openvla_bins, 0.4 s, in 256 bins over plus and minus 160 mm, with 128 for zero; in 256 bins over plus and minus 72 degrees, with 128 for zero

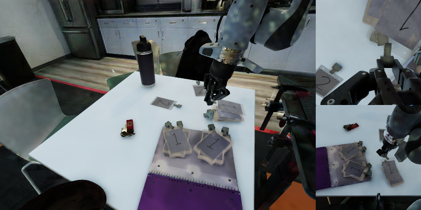R 200 -18 599, -10 76 64, 24 65 -73, 20. Camera 467, -7 -79 -61

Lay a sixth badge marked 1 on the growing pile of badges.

138 143 143 128 123 124 0
